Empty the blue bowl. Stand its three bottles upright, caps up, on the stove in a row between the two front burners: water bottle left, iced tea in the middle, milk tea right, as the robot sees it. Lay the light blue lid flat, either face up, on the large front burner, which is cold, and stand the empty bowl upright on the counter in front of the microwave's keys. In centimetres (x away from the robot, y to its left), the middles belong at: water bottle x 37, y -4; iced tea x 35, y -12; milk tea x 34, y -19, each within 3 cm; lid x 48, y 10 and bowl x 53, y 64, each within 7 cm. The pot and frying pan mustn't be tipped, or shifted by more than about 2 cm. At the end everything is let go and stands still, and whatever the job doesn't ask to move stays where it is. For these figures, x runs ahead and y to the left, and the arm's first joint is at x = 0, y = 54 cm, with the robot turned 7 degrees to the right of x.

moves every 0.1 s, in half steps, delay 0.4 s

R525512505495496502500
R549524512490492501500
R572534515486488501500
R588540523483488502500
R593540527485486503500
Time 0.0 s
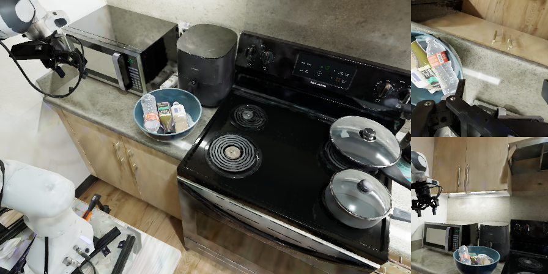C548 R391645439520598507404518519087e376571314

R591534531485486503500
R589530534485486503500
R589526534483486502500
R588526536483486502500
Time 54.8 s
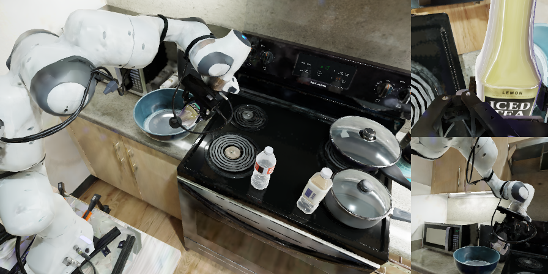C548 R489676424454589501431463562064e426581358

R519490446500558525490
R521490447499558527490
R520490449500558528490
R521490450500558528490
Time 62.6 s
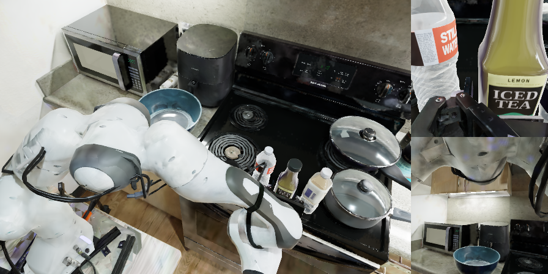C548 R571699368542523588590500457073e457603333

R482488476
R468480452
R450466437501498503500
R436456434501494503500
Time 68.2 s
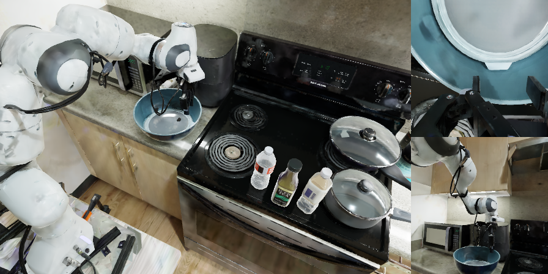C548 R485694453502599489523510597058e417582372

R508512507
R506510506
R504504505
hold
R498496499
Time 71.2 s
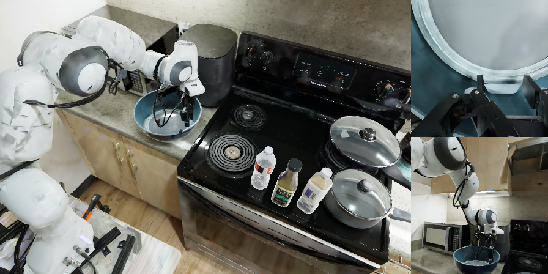C548 R485713452500599483524516596049e422590379

R509522500
R509518500
R509516500
R509516500
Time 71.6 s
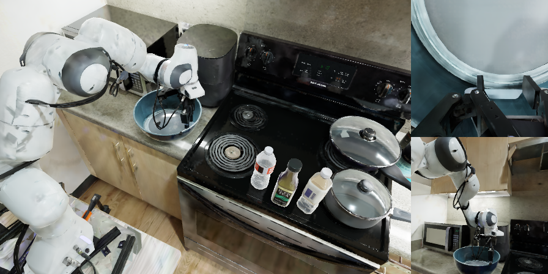C548 R485716452500599483524516596049e422590380

R507514499
R503510499
R502504501
hold
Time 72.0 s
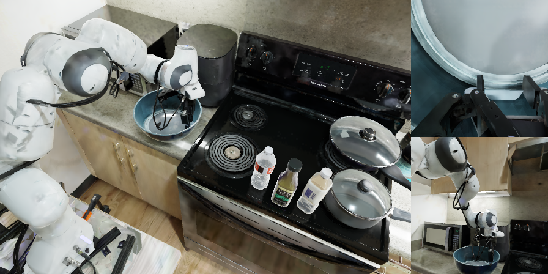C548 R485717452501599484524515596049e423591380

hold
hold
R498500499500500500460
R498500499500500500460
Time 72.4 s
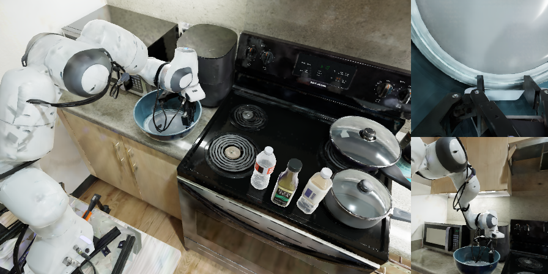C548 R486718452502599485524514596049e423591380

R498500499500500500460
R498500499500500500464
R498500499500500500469
R498500499500500500469
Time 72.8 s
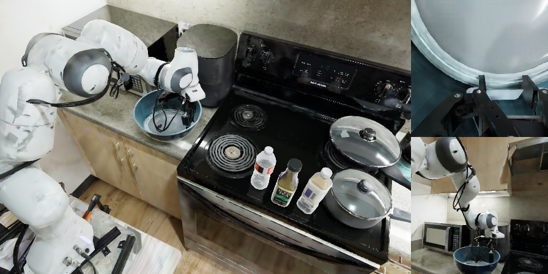C548 R486718452502599485524514596040e423591380

R498500499500500500469
hold
hold
hold
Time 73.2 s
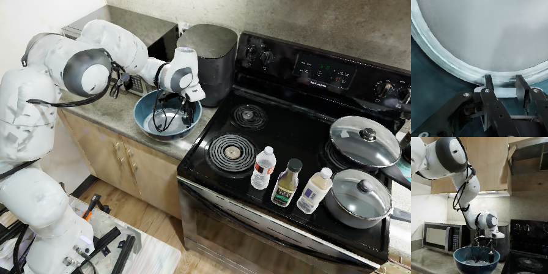C548 R486718452502599485524514596031e423591380

hold
R498492499
R498484499
R498468499502500501490
R498452499504500500490
R498428499509500500490
R497412498512500502490
R493400496516500504490
R490396494517498507490
R486398492517496507490
R484400491517496507490
R482426492512496507490
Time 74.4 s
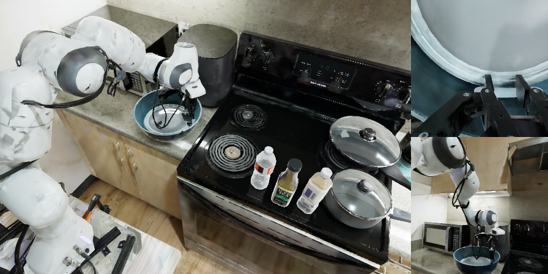C548 R487711453503599489525510596031e421588377

R482450492508496507490
R482472495503496506490
R484486496501496507490
R485488498501496507490
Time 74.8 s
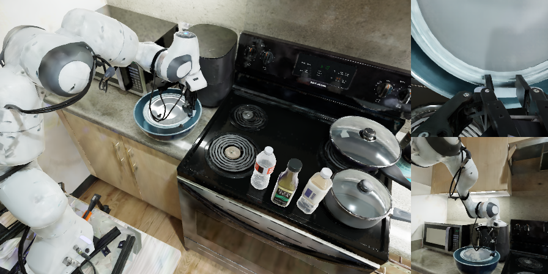C548 R488698453503600498526502597031e418582371

R489488499502496505490
R492486498502496505490
R495486497
R497490498
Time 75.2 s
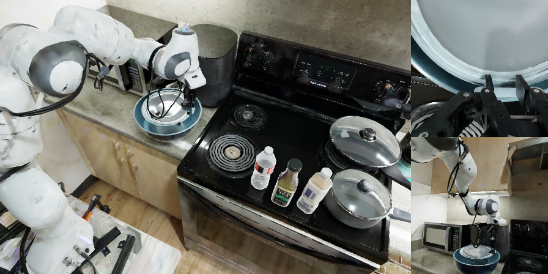C548 R487695453502600499526500597031e416580368

R500494500
hold
hold
R501504503
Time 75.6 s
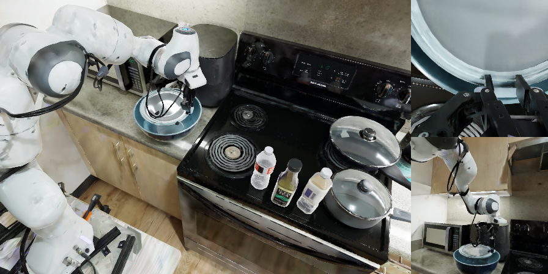C548 R486694452500600500524500597031e416580368

R501504503
R501504503
R502504501
R502504501
R502504501
R502504501
R529500493498492499490
R555496485498484499490
R579492478498476499490
R594490475498472499490
R600490478500472500490
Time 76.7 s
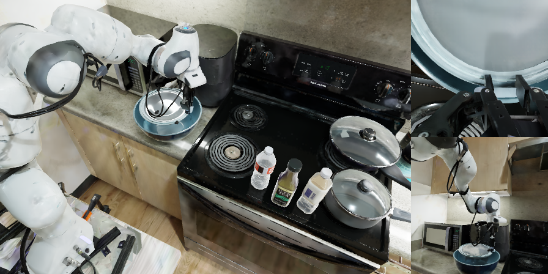C548 R486693452500600500524500597031e416580367

R600492481500470500490
R598492485499470502490
R597494486499470502490
R596496488499470502490
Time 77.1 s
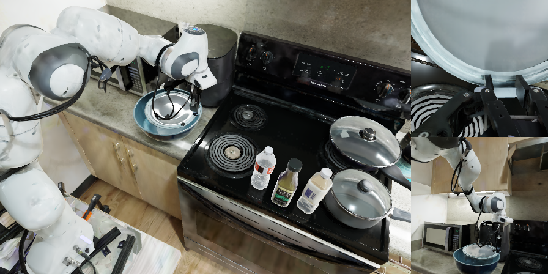C548 R495692448500600500513500599031e419581367

R599498487500470500490
R599502487500470500490
R599504487500470500490
R599508487499470502490
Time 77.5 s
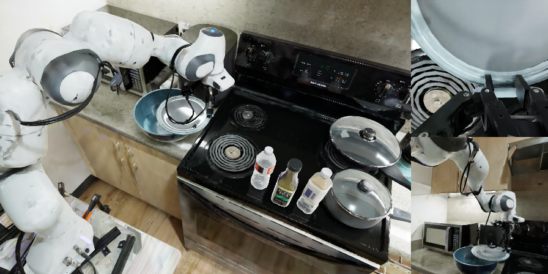C548 R508691443499600500498500600031e425584367

R601510488499470502490
R600516490500470500490
R600524490500472500490
R596534492502472501490
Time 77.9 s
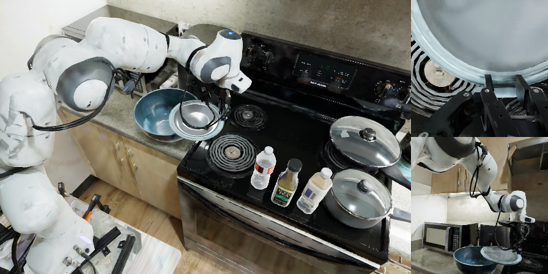C548 R521690439499600500483499599031e432588368

R593544495502470501490
R584556497502474501490
R576564500502478501490
R556550507501484498490
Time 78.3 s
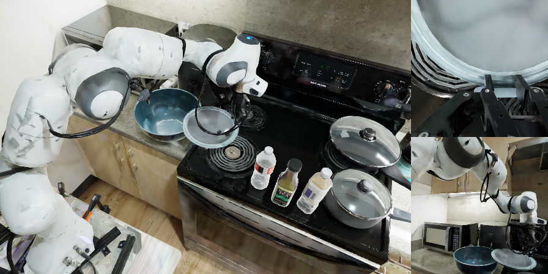C548 R534692435498600500469499595031e439595369

R543548509501490498490
R534542513501494498490
R530538512
R529536510
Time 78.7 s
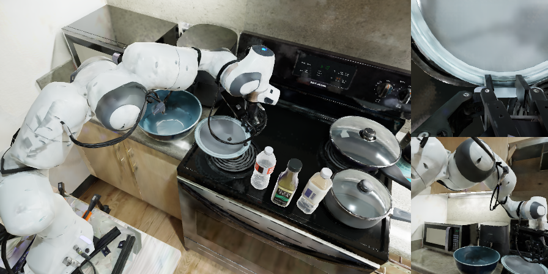C548 R544700432497600501458498591031e447603370

R525526509
R522524510
R521520512
R520520514
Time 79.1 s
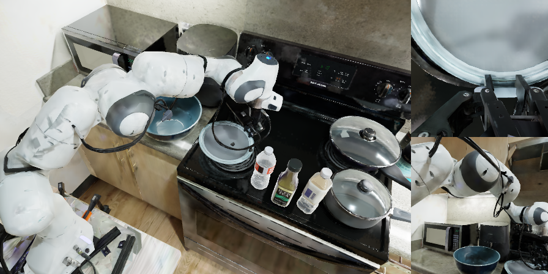C548 R547707431496600500456498590031e450609371

R520518514501498494490
R520520514501498494490
R520520514501498494490
R520518514501498494490
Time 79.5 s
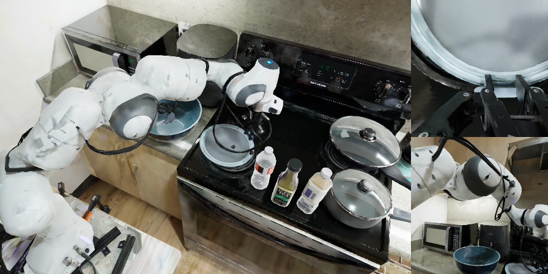C548 R548710431495600500455498589031e451611371

R521516512501498494490
R521510512502498492490
R521508512502498492490
R519506511502500492490
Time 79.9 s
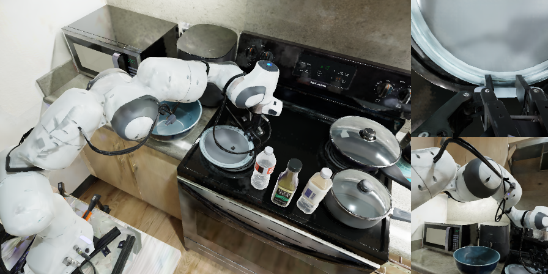C548 R548712431495600500455498589031e452612372

R517504510501500494490
R517506510501500494490
R514506508
R512506507
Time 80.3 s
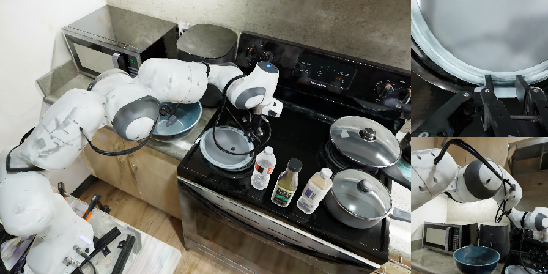C548 R548713431495600500455498589031e452613372

R507506504
R505506503
R502504501
R500504500
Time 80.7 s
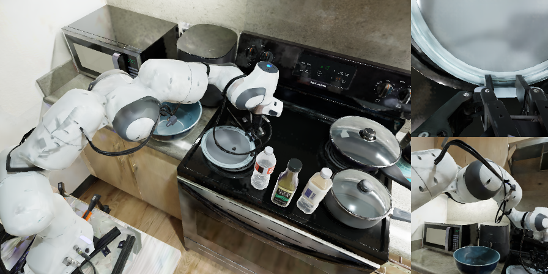C548 R550713432497600501455498589031e452614372

hold
hold
hold
hold
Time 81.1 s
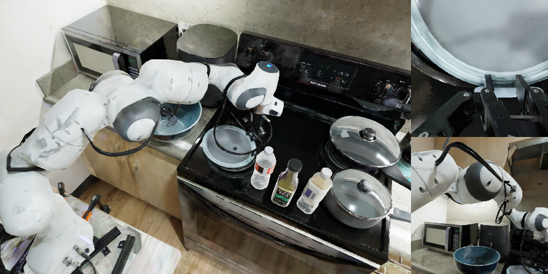C548 R550713433498600501455498589031e453614372

hold
hold
hold
R501502498500500500519
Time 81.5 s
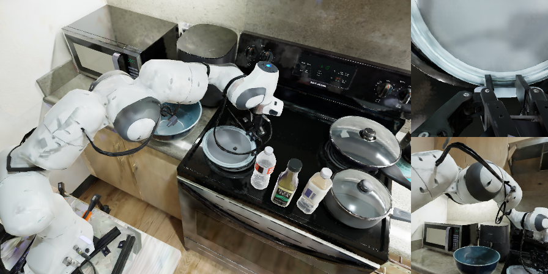C548 R550713433498600501455498589031e453614372

R501502498500500500519
R501502498500500500519
R499498497500500500512
R499496497
R498494495
R498494495
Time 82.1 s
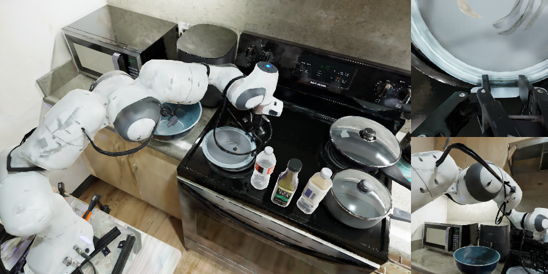C548 R550714433498600501455498589042e453615372

R498494496
R498494496
R498494496
R498494496
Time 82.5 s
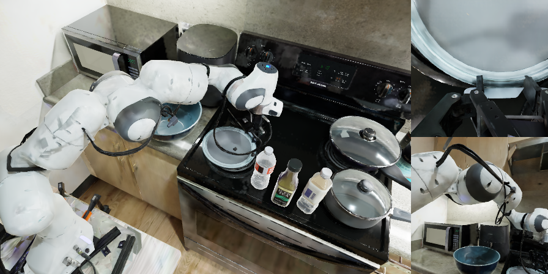C548 R551714433498600501454498589050e453615372

R498494496
R493468496
R486440497501498503500
R467420497503492506500
R445408496506484510500
R423412498510476515500
R408418501513470517500
R396430501515468518500
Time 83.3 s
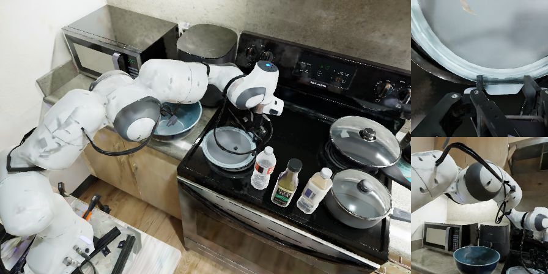C548 R551712433499600501455499589050e452613372

R391436502517466519500
R382444505517466519500
R381448506515464518500
R379454507516464516500
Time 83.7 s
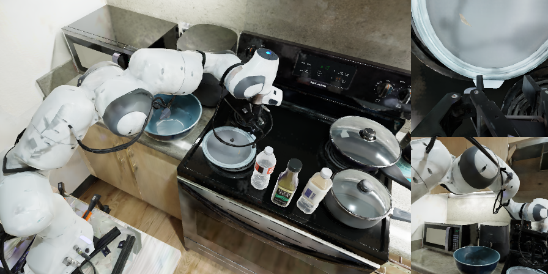C548 R545700433495600504447495584050e449605369

R378458509517464514500
R377464511515464513495
R379468510515462513495
R386474511515464511500
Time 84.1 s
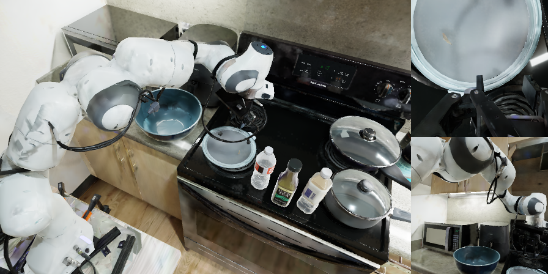C548 R532693435488599508435486575050e443596365

R397480511513468510500
R411484507511474509500
R435486505510482506500
R447488504509486505500
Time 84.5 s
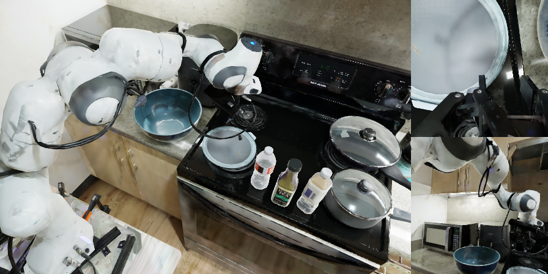C548 R518689438481598511424479562045e437590362

R453488506510488503500
R457490508510490503500
R460490510510492503500
R465488510511492501500
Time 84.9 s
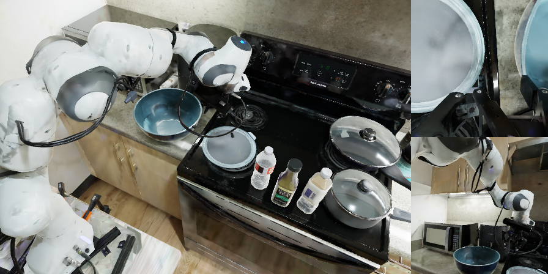C548 R507689439477597511419475552045e433586361

R468488512509494500500
R469488510509494500500
R470490513509494500500
R475490511509494500500
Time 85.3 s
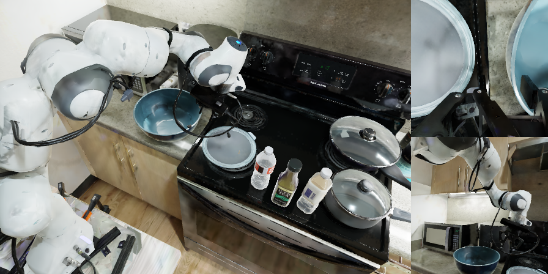C548 R503689439475596511417473549045e432585360

R481490510509496500500
R486488508509496500500
R489488507509498500500
R489488507507498499500
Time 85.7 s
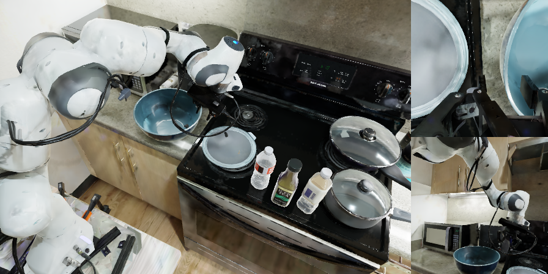C548 R500689440474596510416472547045e431584360

R489488507507498499500
R490488506507498499500
R494492503
R496496500
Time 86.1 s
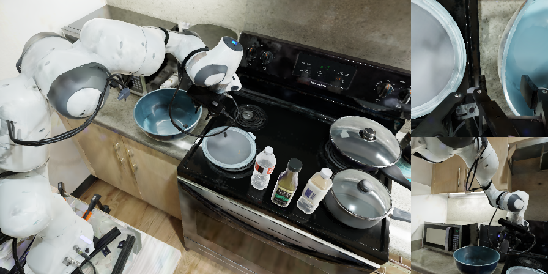C548 R499689440474596511416472547045e430583360

hold
hold
hold
hold
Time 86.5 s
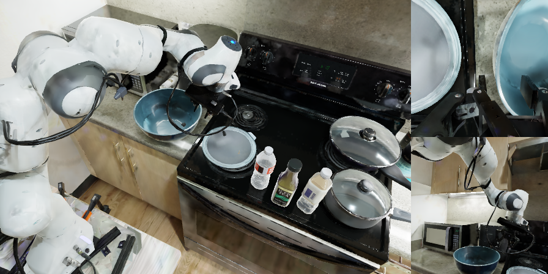C548 R498688441474596514416471545045e429582359

hold
hold
hold
hold
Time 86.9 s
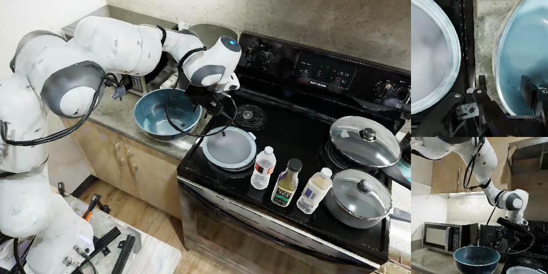C548 R498688441474596514416470545045e429582359

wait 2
R496526507
R490552510
R481576512
R476592514
R479584513
R481570512
R487550511
R490536510
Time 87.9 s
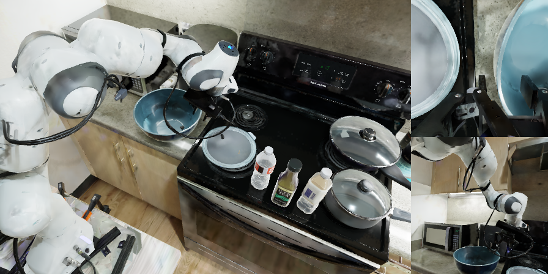C548 R496693441474596514416471545045e430583360

R492526509
R493520508
R494516506
R496514507
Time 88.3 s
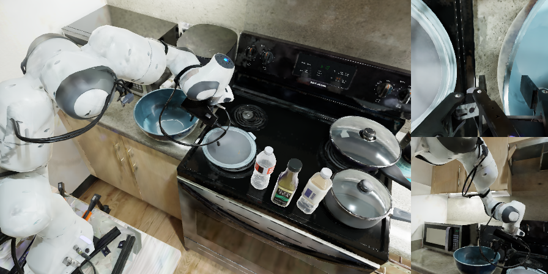C548 R494704443474595514416470545045e432585362

R497512505498498499460
R497510505498498499460
R497510505498498499460
R497508505498498499468
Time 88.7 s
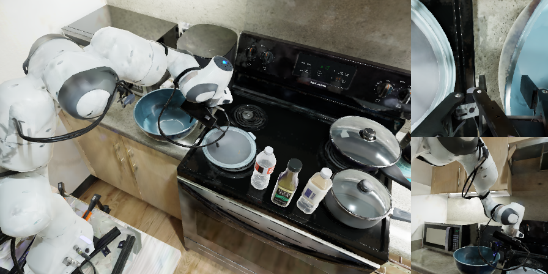C548 R493706443474595514416470545045e432586362

R498508503498498499478
R499508502498498499487
R500506500498500499494
R503504499498500499494
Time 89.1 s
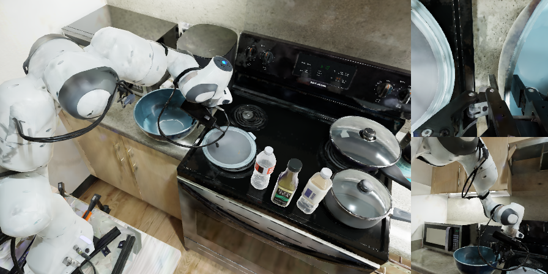C548 R493706443474595514416470545017e432586362

R503504499500500500494
hold
hold
hold
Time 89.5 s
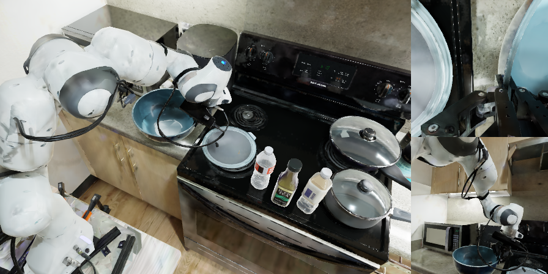C548 R492707444474596514415471545005e432586363

hold
R501494498
R501484498
R500462500
R500440500
R500442500
R497446498
R491454495
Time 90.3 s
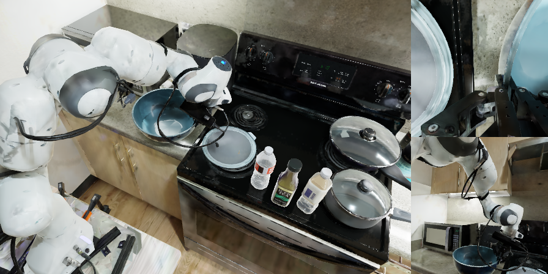C548 R493707444474596514415471545005e432586363

R489462496
R489464496
R490468497
R494476499
